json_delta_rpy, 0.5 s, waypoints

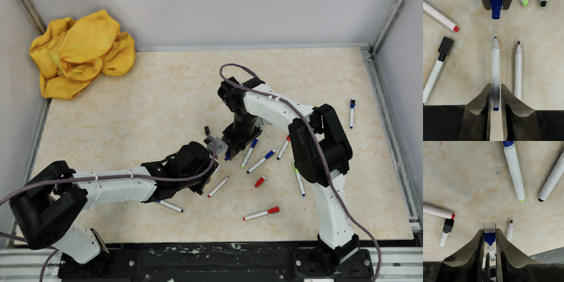R 305 -53 52, -7 6 -100, -72 -69 1, 12. L 231 20 53, 50 -48 -72, -69 -73 1, 8. Camera -162 -22 975, 48 3 -87, 0 -100 -3

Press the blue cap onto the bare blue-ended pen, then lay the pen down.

{"right": {"position": {"x": -5.2, "y": 6.1, "z": -4.8}, "rotation": {"roll": -0.3, "pitch": 0.5, "yaw": 1.0}, "grip": 0.00}, "left": {"position": {"x": 0.1, "y": -0.1, "z": 0.2}, "grip": 0.00}}
